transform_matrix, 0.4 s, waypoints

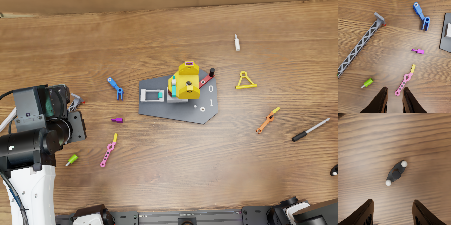R 114 -450 98, 25 -3 -97, -14 -99 -1, 39. L 246 286 237, 44 6 -89, 15 -99 0, 17. Camera 34 27 900, 33 2 -94, -4 -100 -4
right matrix: 0.957 -0.143 0.253 0.114 -0.142 -0.990 -0.025 -0.450 0.254 -0.012 -0.967 0.098; gripper: 0.039
left matrix: 0.884 0.146 0.445 0.246 0.133 -0.989 0.062 0.286 0.449 0.004 -0.893 0.237; gripper: 0.017

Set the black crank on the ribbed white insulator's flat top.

right matrix: 0.966 -0.045 0.256 0.122 -0.046 -0.999 -0.001 -0.451 0.256 -0.011 -0.967 0.059
left matrix: 0.884 0.146 0.444 0.246 0.132 -0.989 0.063 0.286 0.449 0.003 -0.894 0.237; gripper: 0.015
